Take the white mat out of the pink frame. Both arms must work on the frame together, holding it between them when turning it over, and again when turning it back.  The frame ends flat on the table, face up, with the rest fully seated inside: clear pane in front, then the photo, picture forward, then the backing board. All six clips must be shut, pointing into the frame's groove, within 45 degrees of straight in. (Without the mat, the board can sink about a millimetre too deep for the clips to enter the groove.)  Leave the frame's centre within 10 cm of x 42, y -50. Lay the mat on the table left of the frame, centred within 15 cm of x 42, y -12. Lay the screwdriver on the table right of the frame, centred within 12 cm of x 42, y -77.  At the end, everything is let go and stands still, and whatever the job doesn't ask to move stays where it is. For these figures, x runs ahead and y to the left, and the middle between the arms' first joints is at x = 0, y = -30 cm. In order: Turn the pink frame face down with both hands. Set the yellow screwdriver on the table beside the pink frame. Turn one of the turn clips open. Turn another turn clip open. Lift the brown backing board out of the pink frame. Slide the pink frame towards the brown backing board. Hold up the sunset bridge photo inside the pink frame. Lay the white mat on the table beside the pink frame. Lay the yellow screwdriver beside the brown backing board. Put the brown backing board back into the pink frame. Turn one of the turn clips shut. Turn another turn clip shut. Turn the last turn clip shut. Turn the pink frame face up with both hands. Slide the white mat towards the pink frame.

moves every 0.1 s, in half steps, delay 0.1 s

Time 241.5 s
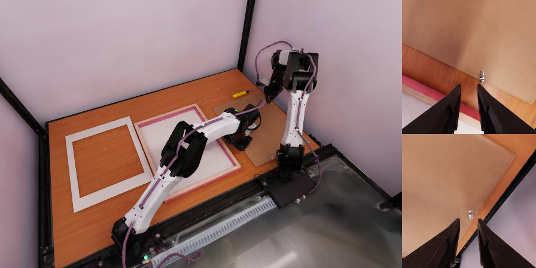C549 R593684468499600498565502576028 L544687396516594529576507436026

R498504499 L548486499500510482500
R498504499 L547488497500510482500
L544490495499510483500
L539490497499510483500
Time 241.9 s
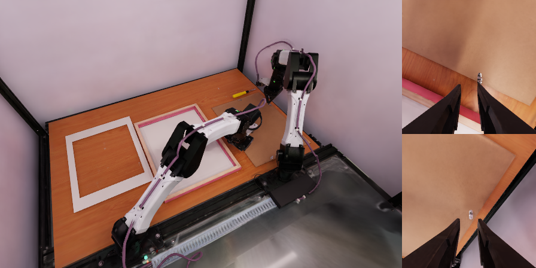C549 R593684468499600498565502576028 L546687396518594529575506435026

L530492499500506487500
L518494500499504492500
L507498501
hold
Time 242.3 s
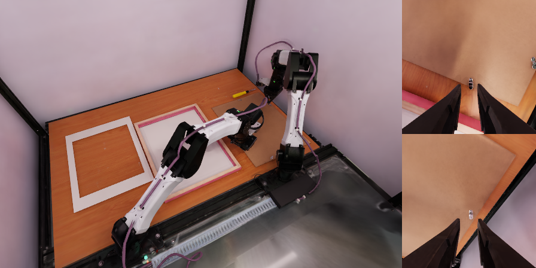C549 R593684468499600498565502576028 L550686396525593528573501432026

hold
L496502502
L496502502
L496502502
L494500500
